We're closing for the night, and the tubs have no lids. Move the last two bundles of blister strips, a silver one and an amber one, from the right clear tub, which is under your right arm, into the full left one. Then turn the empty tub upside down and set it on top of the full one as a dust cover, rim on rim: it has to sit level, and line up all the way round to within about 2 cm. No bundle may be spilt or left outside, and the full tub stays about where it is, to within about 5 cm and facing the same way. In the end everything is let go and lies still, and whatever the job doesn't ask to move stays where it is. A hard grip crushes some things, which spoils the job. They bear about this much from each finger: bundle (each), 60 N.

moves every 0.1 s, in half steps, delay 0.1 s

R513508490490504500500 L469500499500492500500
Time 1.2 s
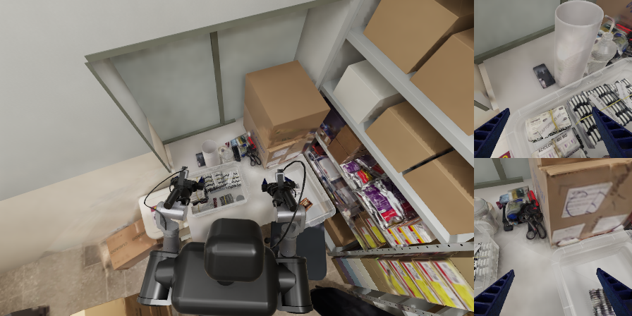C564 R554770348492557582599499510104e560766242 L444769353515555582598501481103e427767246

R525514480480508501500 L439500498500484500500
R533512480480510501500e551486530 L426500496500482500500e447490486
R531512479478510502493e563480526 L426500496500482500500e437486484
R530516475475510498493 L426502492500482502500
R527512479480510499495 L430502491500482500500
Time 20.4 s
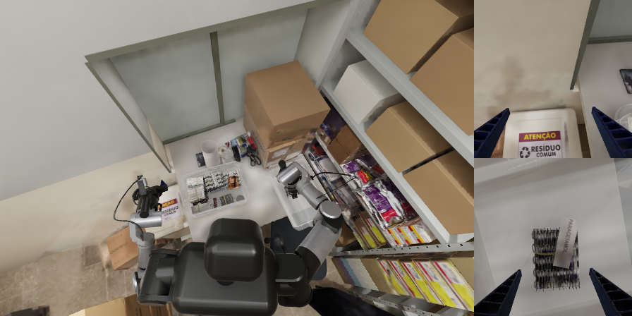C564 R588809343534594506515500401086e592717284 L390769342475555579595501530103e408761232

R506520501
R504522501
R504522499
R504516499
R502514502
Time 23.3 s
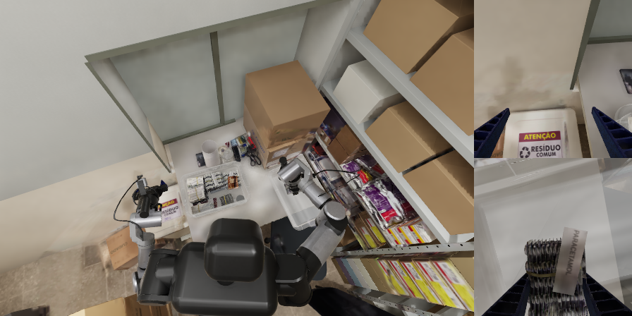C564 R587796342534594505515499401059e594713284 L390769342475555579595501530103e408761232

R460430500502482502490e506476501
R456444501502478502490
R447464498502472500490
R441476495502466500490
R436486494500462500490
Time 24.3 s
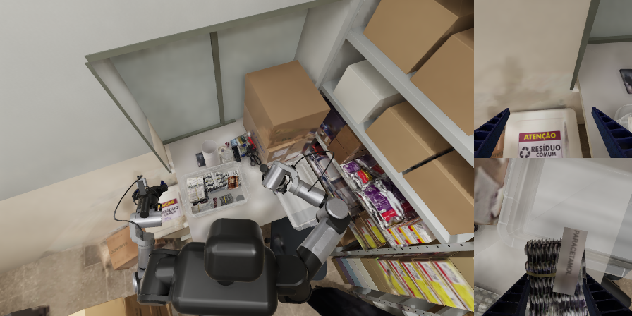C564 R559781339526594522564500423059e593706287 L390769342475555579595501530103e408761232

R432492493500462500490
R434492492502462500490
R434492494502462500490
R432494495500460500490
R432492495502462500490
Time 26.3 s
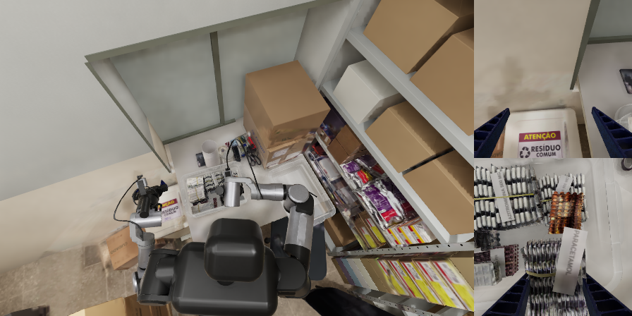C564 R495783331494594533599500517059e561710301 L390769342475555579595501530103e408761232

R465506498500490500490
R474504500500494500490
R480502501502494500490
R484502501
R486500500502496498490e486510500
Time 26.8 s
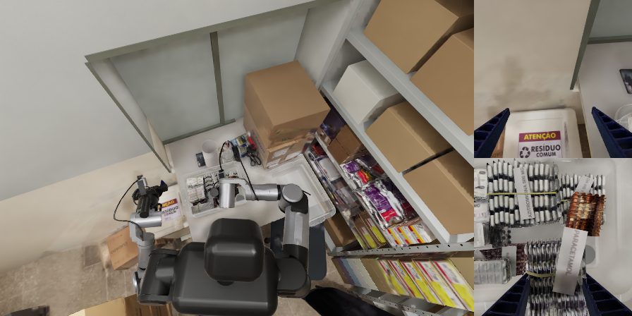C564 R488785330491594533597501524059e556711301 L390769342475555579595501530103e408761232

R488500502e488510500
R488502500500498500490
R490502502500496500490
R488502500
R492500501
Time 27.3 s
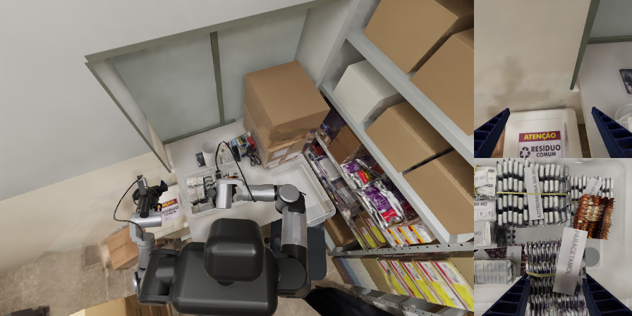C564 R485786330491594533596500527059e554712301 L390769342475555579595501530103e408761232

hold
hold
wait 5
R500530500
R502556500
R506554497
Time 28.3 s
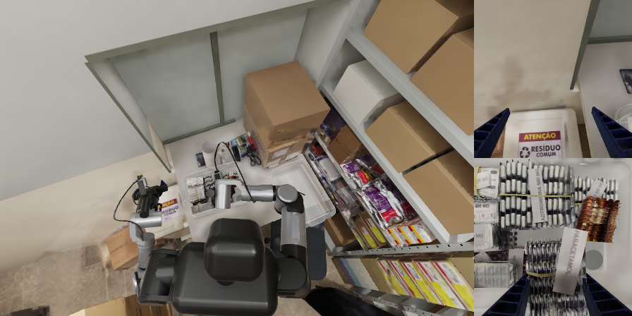C564 R484789331490594534596500527059e552714301 L390769342475555579595501530103e408761232

R504544499
R502540500
R504538497500500500490
R502530500
R504522497
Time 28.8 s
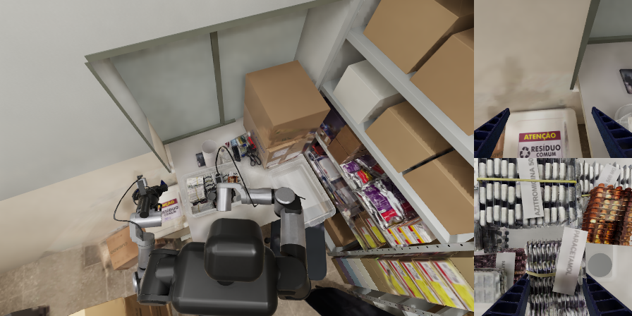C564 R484799331490594534596500527059e552719300 L390769342475555579595501530103e408761232

R504518497e503518493
R502516500
R500516498
R500512500
R502514498
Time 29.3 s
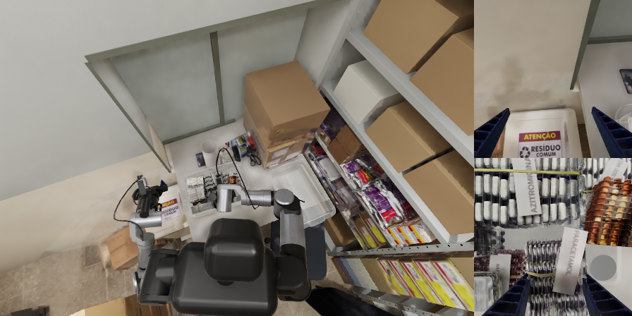C564 R484803331490594534596500527059e552722299 L390769342475555579595501530103e408761232

R502516500
R502514500
R502508500500500500520
R502504498500500500520
R502502498500500500514
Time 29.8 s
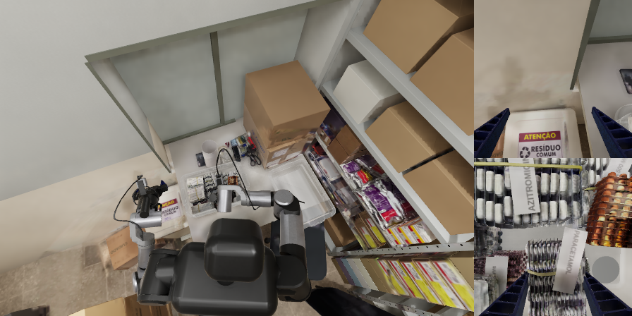C564 R484805331490594534596500527069e552723298 L390769342475555579595501530103e408761232

hold
hold
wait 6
R500472500
R500444500
R497412505
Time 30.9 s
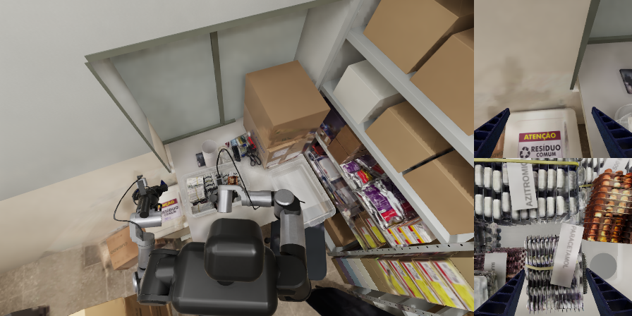C564 R485802330491594533596500527077e553722299 L390769342475555579595501530103e408761232

R501400504
R527424506497500494494
R552454506492502487494e517478503
R552474506494502487500e516486501
R554482505492504489492
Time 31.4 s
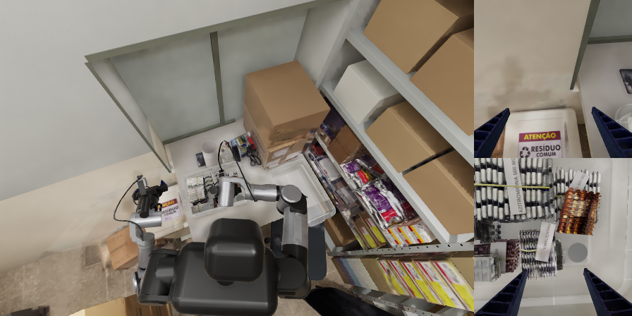C564 R493786330497595530596495527072e556713301 L390769342475555579595501530103e408761232

R566486506492502485492
R570486509492504485495
R539490506494502491500
R541492505494502491492
R557490503492502485492e512464502
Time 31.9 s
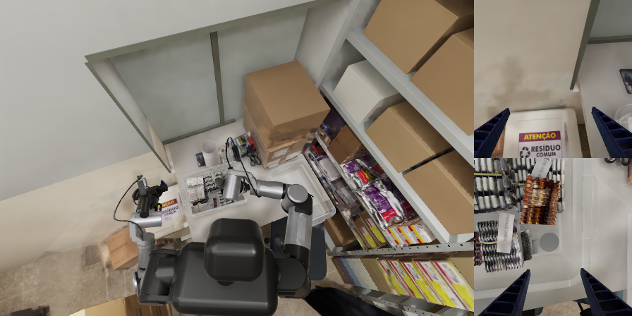C564 R507783331508597523596486525063e561710301 L390769342475555579595501530103e408761232

R570490507491506483500e515458504
R571492511491504481494
R572498507489504480495
R562498506491504483500
R561502504491504481500e496476503
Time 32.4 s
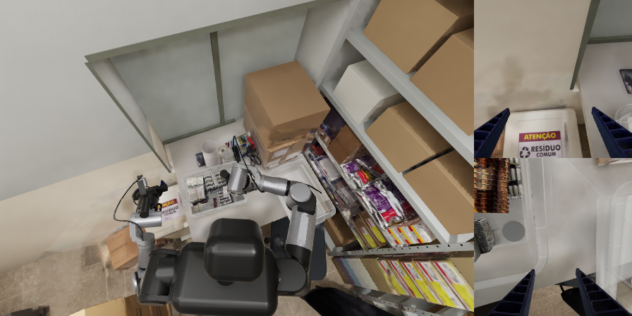C564 R525783332524596513593473524052e563704301 L390769342475555579595501530103e408761232

R570504505488504478500e488474504
R558502509491504481500
R556508505489506480495
R559514503486506476495
R547512502489504482500e472492504
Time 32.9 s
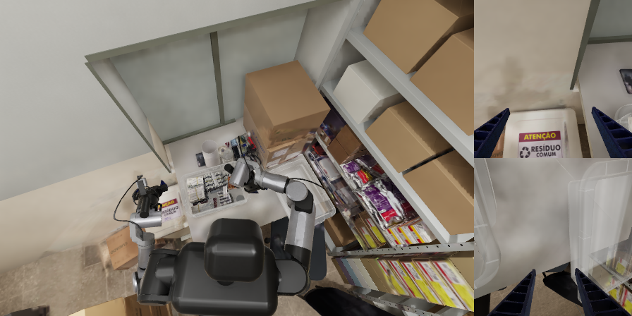C564 R541784332542591503588458525050e560702302 L390769342475555579595501530103e408761232

R545516501489504484500e468492505
R546512509491504479500
R543514505489504480500
R524508500494502489500
R520508501497502492500
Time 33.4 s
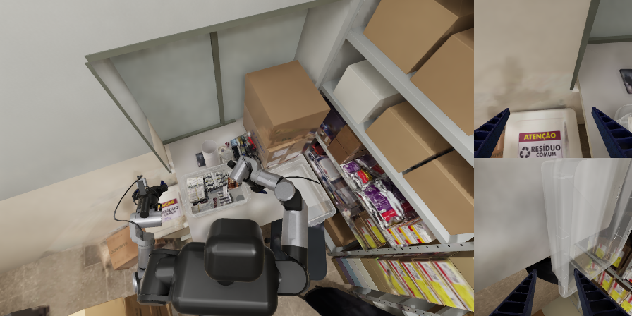C564 R552788333556582492581447527048e553704303 L390769342475555579595501530103e408761232

R523508502494502491500e474502500
R522510500494504491500e470504501
R517502507496502490500
R513502504497500494500
R510506500497500494500
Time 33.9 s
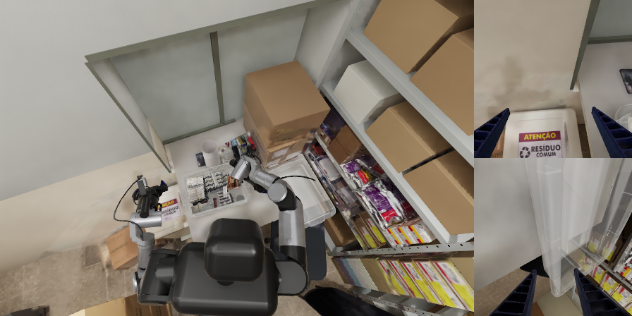C564 R557790333562577488577443528048e548706303 L390769342475555579595501530103e408761232

R510504500
R508504501497502496500
R510504500497502494500
R508504501
hold
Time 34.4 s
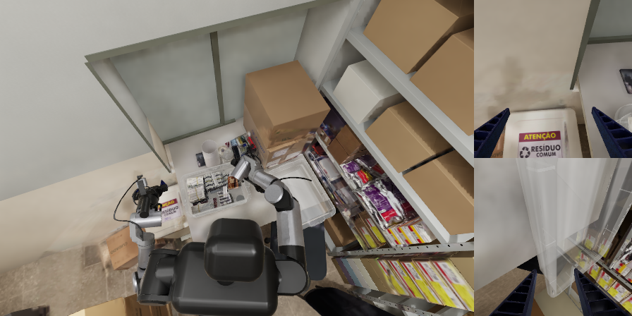C564 R560791333565574486575440528048e546709302 L390769342475555579595501530103e408761232

hold
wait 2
R510520496
R517536493
R519534491
R517526495
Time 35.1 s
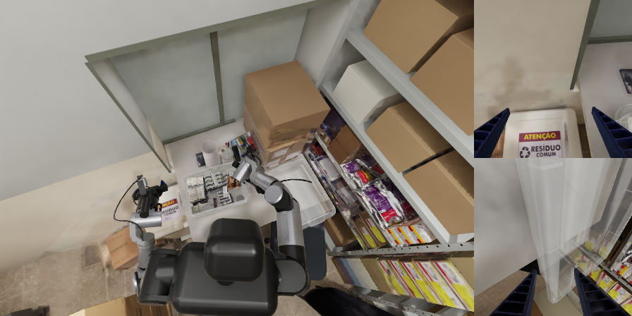C564 R563795332566574486574440529048e547711302 L390769342475555579595501530103e408761232

R518522497498500500500
R516520497
R510516498
R506514497
R506510499
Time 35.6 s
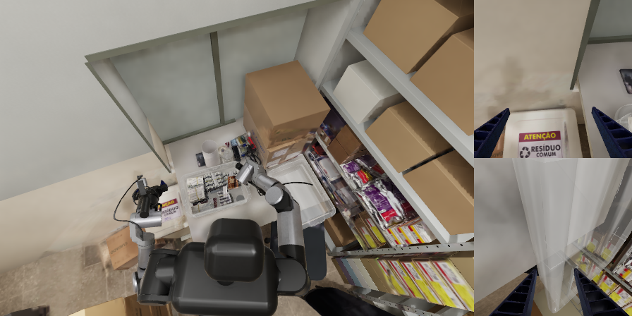C564 R566800331565574485575440529048e548715301 L390769342475555579595501530103e408761232

R508510499e510514496
R508510499e512516496
R505512493
R504508497
R502504500500500500474
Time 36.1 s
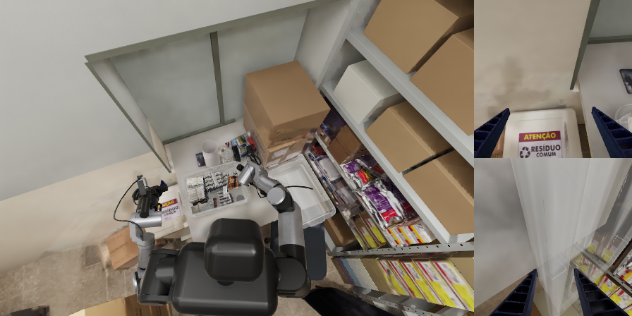C564 R568803331566574485574440530048e549717300 L390769342475555579595501530103e408761232

R500502502500500500474
R500500502500500500486
R500500500
hold
hold
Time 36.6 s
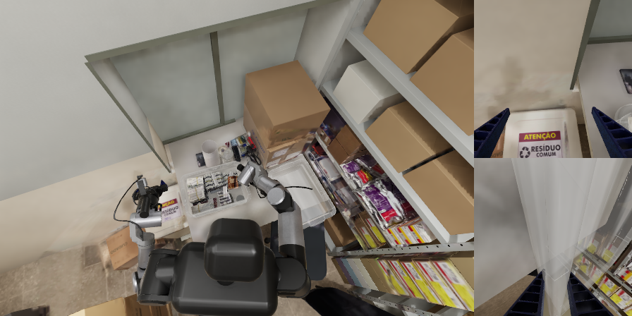C564 R568803331566574485574440530027e549717300 L390769342475555579595501530103e408761232

R500500500500500500506
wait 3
R496474499
R489448496
R488422500
R490412500
R498410502
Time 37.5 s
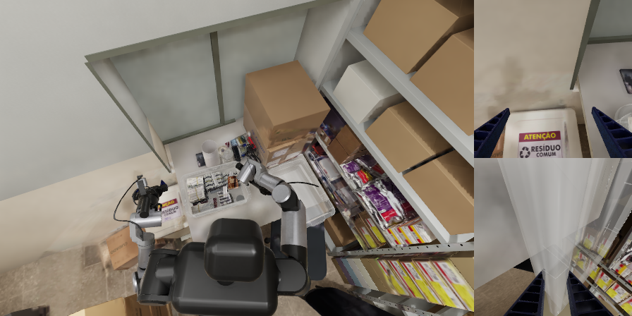C564 R567792330566573484574440530027e554710302 L390769342475555579595501530103e408761232

R503414504
R515422508502500502504
R524428510e522432496
R534436511500500500490e519438495
R541440518
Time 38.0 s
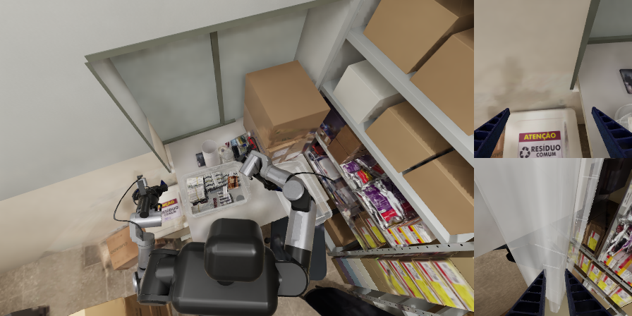C564 R571773331565574485575441529024e561695302 L390769342475555579595501530103e408761232

R541456514500500500491
R538464512502500500492
R536472512502500500480
R532476511500500500481
R526482510500500500484
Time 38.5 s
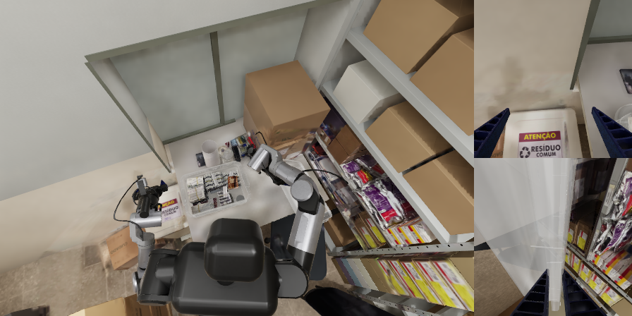C564 R581763334565574485574440530017e566689300 L390769342475555579595501530103e408761232

R524486510502502500484
R517490507502502500485
R513492506
R508480497
R506466487
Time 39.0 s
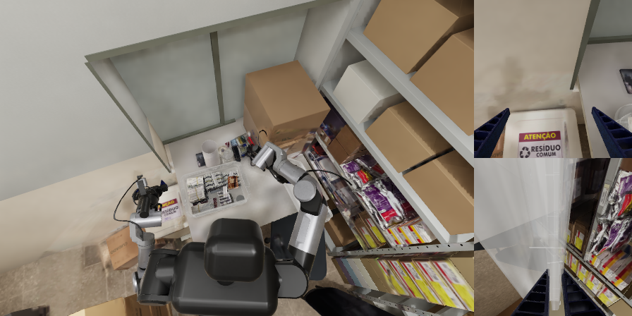C564 R585761335565574485575440529017e569687299 L390769342475555579595501530103e408761232

R499444470
R492430461e522438476
R492452477e510454484
R499480496
hold
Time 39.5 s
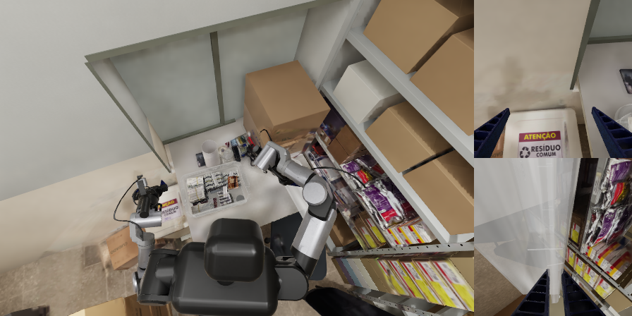C564 R585750329565574485575440529016e573678295 L390769342475555579595501530103e408761232

hold
hold
hold
hold
hold
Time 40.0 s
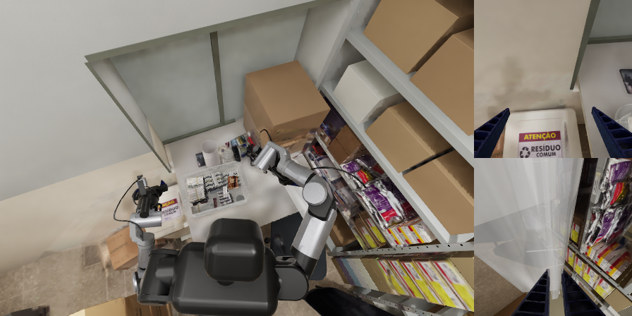C564 R585750329565574485575440529016e573678295 L390769342475555579595501530103e408761232

hold
hold
hold
hold
R482482489500506514490
R462464480501510528490
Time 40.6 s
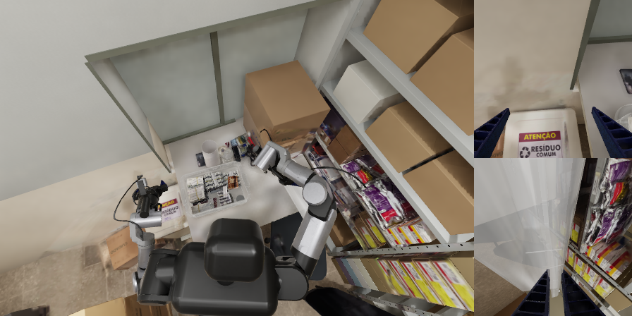C564 R584749328564575484576441528016e573677295 L390769342475555579595501530103e408761232

R450454482502512534490
R450456482502512534490
R452456481504514536490
R452454481504514536490
R453456483503514534490
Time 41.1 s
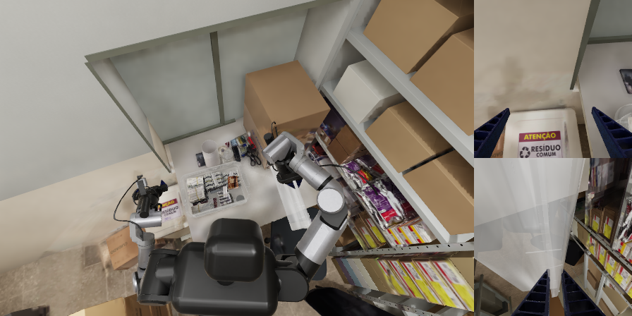C564 R573739322536591478593467518016e580670289 L390769342475555579595501530103e408761232

R455458485503512534490
R455462485503514534490
R455464485505514534490
R458468489505514534490
R458470489505514534490
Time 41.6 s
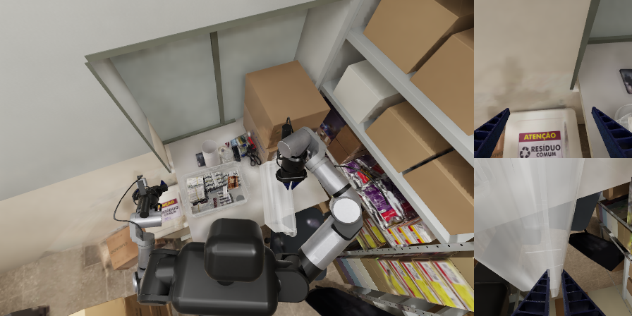C564 R561729317504597478600496504016e587666282 L390769342475555579595501530103e408761232

R460474490505516534490
R462478490506514536490
R462482490505514534490
R462482492505516534490
R462486492507516533490
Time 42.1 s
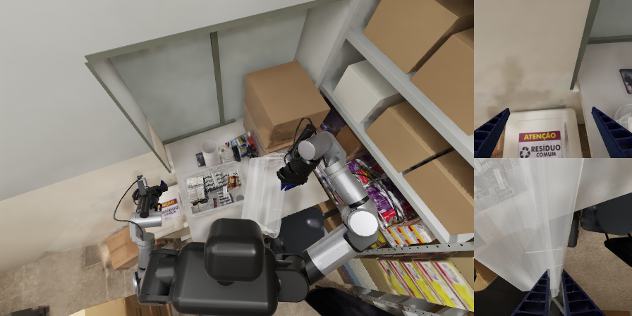C564 R552722315472595484596527491016e596667273 L390769342475555579595501530103e408761232

R462490492507516533490
R458500491507516533490
R456506493509516531490
R454516491509516531490
R450522490509516531490
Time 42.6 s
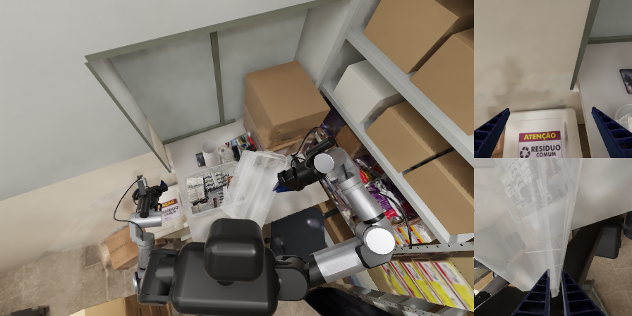C564 R542721313444583498582554480016e606670261 L390769342475555579595501530103e408761232

R450534490511516531490
R447540488511516531490
R447548488510516527490
R445552489510516525490
R462538488507512517490
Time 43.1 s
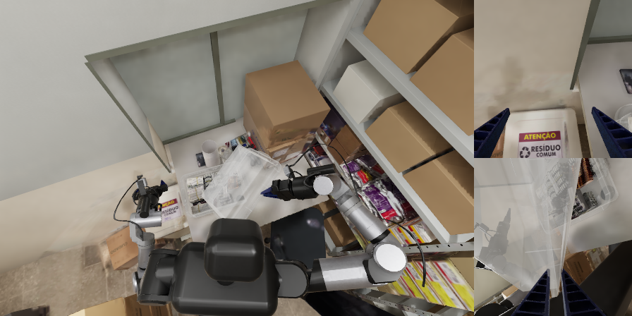C564 R529730312426565517561576477016e612675248 L390769342475555579595501530103e408761232

R464540490505510517490
R457546495509514521490
R462548490507514517490
R460548488507512517490
R454552493509514519490
